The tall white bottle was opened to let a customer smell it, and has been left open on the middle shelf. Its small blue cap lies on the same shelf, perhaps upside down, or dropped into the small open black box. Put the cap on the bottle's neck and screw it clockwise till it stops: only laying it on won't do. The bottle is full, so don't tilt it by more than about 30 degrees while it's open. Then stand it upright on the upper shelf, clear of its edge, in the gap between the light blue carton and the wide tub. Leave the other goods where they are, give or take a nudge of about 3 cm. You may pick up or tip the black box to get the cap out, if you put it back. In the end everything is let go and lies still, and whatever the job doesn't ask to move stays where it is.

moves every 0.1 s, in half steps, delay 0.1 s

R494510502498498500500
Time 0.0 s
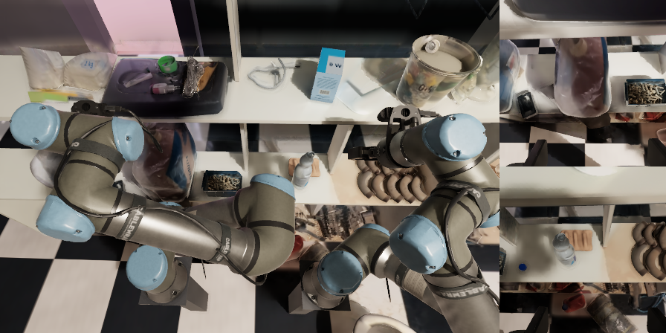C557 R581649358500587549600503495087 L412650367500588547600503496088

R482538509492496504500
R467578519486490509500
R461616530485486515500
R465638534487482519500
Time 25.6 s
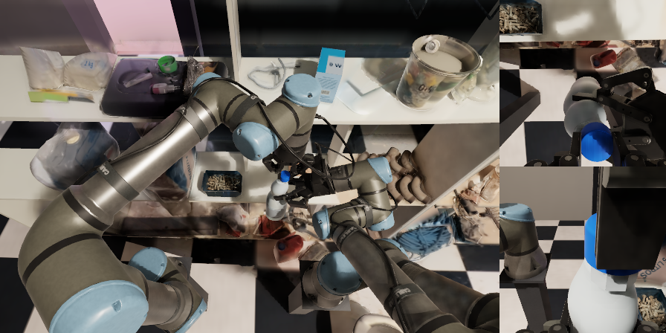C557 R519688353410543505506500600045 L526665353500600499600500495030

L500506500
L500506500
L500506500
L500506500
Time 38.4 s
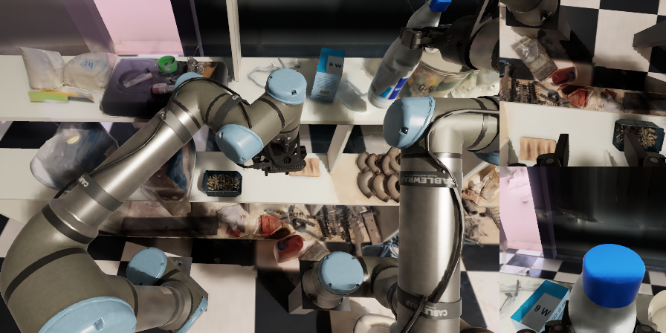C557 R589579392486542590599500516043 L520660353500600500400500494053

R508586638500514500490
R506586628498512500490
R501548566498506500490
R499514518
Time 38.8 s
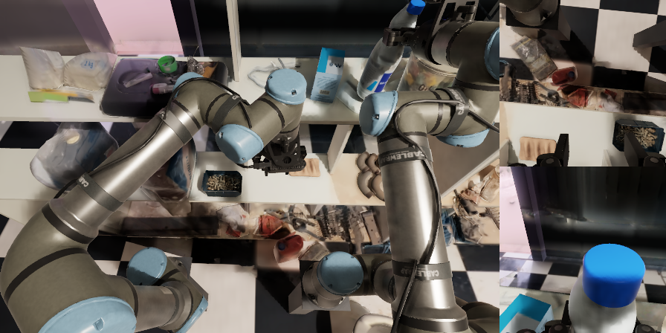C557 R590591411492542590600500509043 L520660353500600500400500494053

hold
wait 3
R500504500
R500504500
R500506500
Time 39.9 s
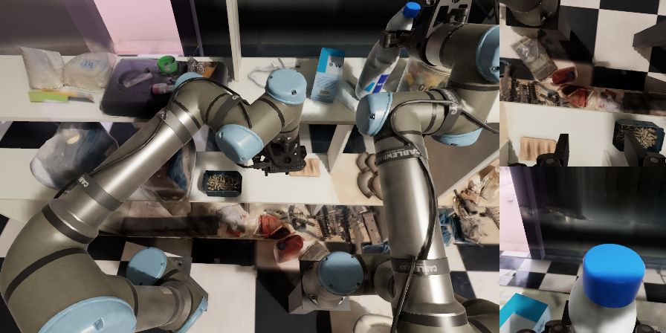C557 R590594412492543590600500509043 L520660353500600500400500494053

R500504500
R500504500
R500506500
R500504500
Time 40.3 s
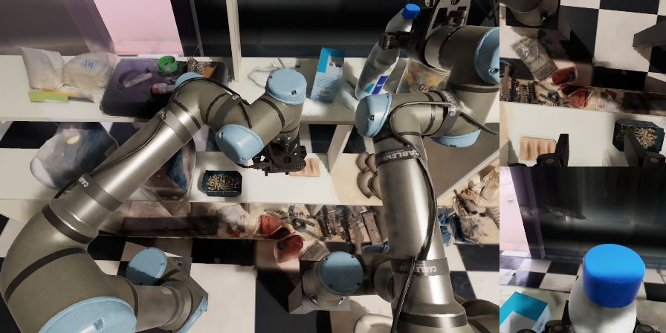C557 R590595412492543590600500509043 L520660353500600500400500494053

hold
R500504500
R500504500
R500506500
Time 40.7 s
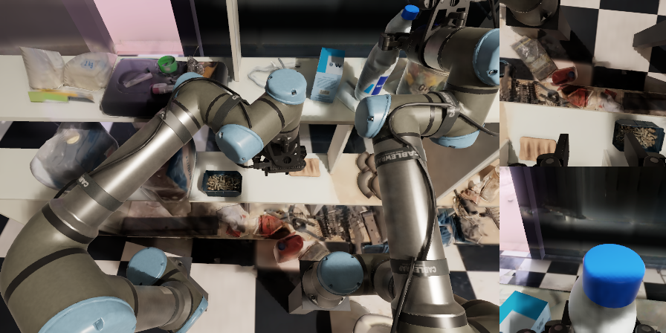C557 R590595412492543590600500509043 L520660353500600500400500494053

R500504500
R500504502
R500506502
R500508502
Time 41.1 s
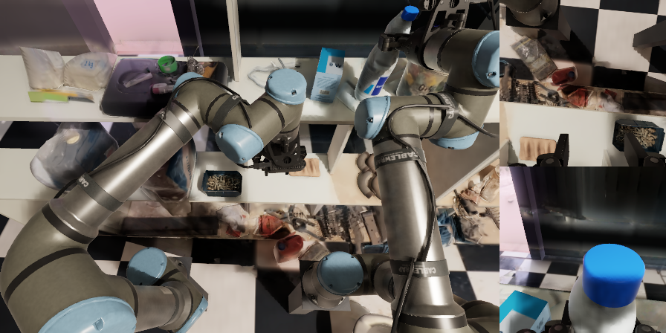C557 R590595412492542590600500509043 L520660353500600500400500494053

R500510502
R500500500
R500500500500500500490
hold
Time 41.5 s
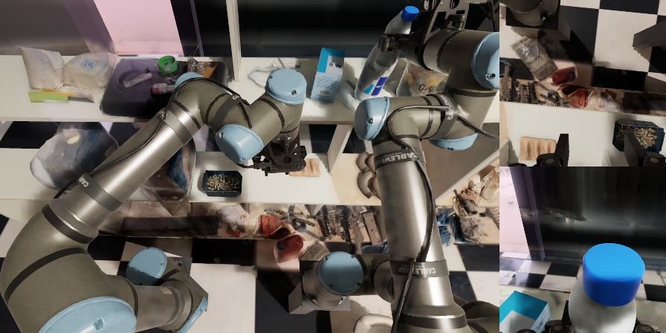C557 R590595412492542590600500509043 L520660353500600500400500494053

hold
hold
R500500500498500500531
R500500500498500500531
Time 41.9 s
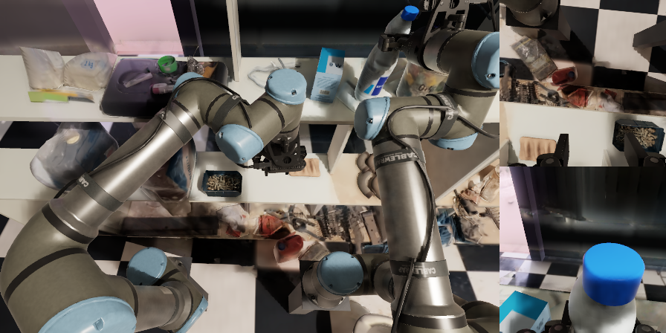C557 R590595412492542591600500509043 L520660353500600500400500494053

R500500500498500500531
R500504500498500500525
R501492482498500500513
R502480464
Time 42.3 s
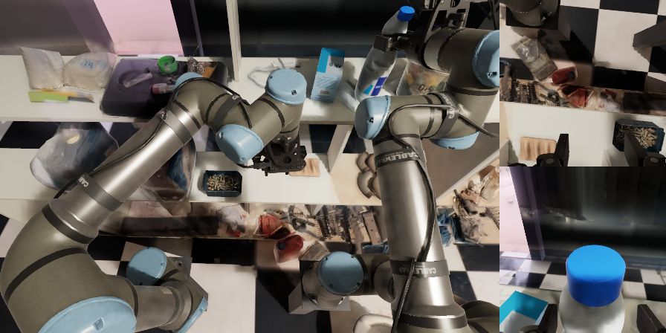C557 R590595412492542590600500509073 L520660353500600500400500494053

R507454430
R510440407
R509432395
R508434398
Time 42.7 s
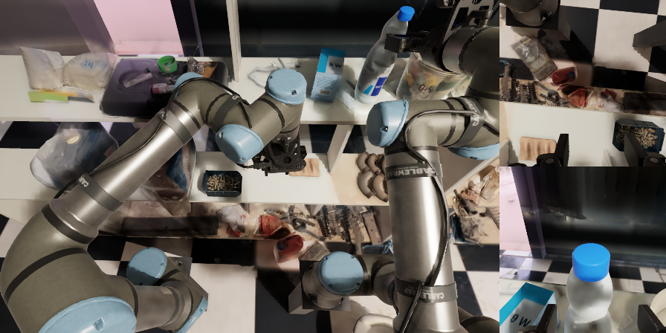C557 R591587399492543590600500509074 L520660353500600500400500494053

R505460436
R505482472
hold
hold
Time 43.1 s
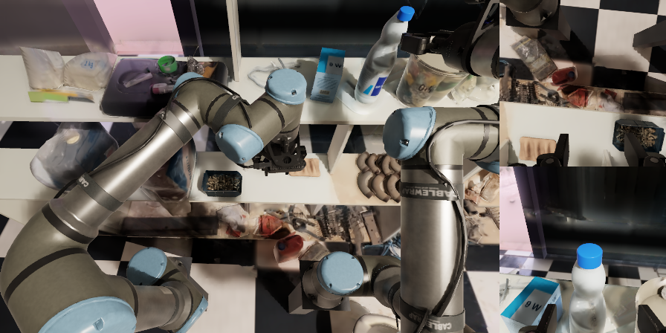C557 R592581389492543590600500509074 L520660353500600500400500494053

hold
hold
hold
hold
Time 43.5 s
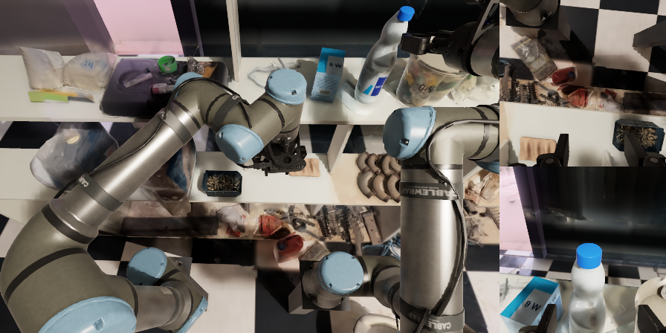C557 R592581389492543590600500509074 L520660353500600500400500494053

hold
hold
hold
hold
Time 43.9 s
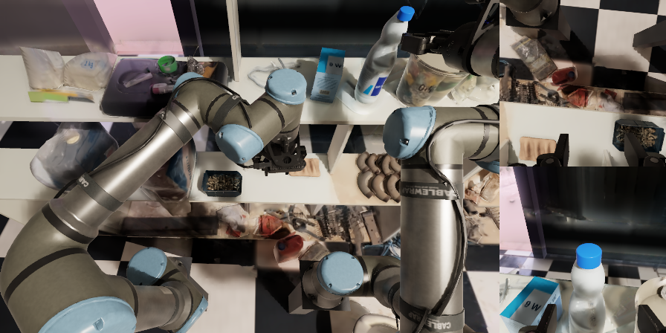C557 R592581389492543590600500509074 L520660353500600500400500494053

hold
hold
hold
hold
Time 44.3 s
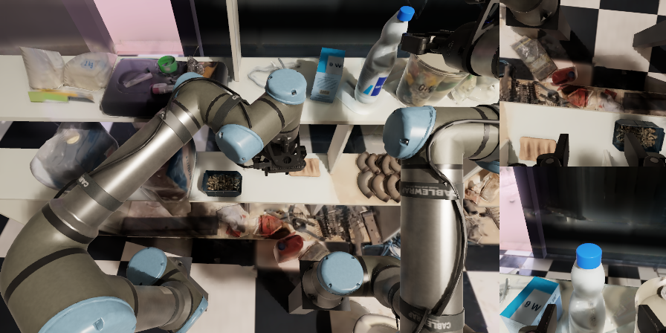C557 R592581389492543590600500509074 L520660353500600500400500494053

done
